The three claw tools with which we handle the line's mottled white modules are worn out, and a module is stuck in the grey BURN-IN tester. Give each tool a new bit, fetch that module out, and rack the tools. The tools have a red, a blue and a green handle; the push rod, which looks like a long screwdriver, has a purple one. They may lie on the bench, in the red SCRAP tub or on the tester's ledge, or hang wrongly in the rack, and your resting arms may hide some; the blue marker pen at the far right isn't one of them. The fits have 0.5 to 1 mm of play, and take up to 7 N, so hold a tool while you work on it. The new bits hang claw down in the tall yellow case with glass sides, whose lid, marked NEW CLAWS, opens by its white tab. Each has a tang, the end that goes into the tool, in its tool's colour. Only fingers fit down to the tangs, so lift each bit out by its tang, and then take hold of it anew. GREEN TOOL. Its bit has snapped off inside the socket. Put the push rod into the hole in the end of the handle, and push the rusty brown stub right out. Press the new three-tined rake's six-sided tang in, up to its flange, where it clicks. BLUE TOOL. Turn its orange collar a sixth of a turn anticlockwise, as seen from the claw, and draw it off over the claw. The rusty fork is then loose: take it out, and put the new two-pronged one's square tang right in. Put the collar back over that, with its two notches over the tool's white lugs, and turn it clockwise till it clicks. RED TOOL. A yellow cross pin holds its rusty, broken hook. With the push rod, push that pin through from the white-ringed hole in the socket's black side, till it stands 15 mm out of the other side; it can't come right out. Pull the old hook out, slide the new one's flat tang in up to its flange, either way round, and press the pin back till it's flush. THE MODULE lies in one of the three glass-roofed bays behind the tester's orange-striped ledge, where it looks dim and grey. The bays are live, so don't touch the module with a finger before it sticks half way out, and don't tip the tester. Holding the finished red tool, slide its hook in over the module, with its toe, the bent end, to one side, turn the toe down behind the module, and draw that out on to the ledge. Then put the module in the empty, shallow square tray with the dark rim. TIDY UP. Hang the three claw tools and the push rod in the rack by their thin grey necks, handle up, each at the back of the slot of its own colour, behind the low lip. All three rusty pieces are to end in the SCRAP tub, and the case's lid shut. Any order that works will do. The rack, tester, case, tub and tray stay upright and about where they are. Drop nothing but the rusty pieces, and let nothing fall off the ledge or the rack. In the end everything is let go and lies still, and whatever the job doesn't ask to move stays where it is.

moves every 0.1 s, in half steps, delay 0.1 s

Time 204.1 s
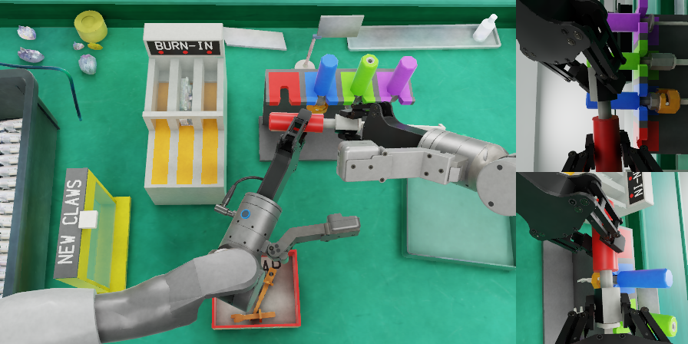C568 R533647331445560558499430572026e623608233 L519648335543497590509600499026e418634252

R500500500
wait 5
R500500500500500500517
R500500500500500500517
R500500500500500500514
hold
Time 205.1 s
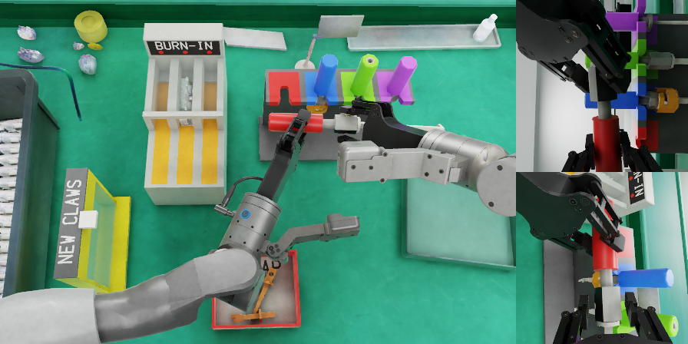C568 R533647331445560558499430572041e624608233 L519648335543497590509600499026e418634252

hold
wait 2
R511488488
R522476477
R530472473
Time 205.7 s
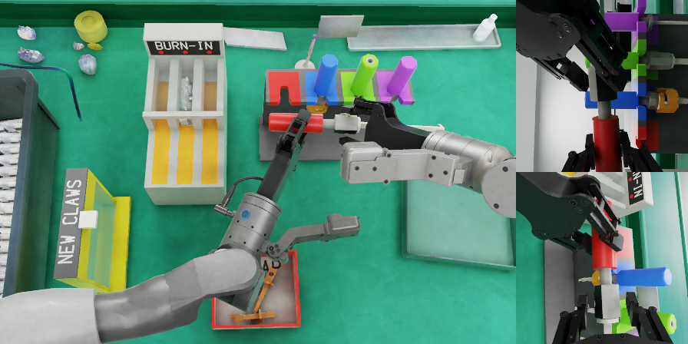C568 R534645329445560558499430572041e625606231 L519648335543497590509600499026e418634252

R529474471
R517486483 L492506501492496494490
R506498495 L480514503483494485490
L460524503469488472490
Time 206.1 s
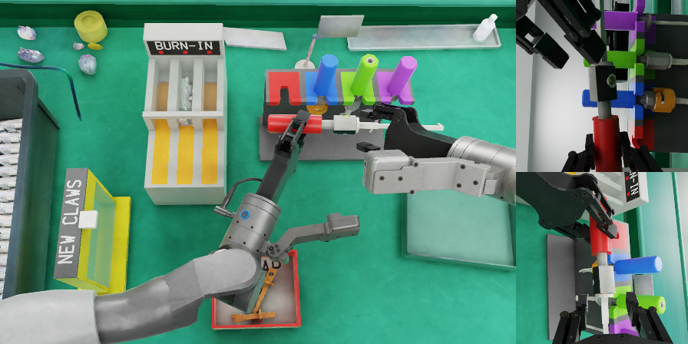C568 R538641325445560558499430572041e628599227 L518649335541500591512599495026e417634250

L446534503458482462490
L443532490456482458490
L444530479455482457490
L444526464453480456490
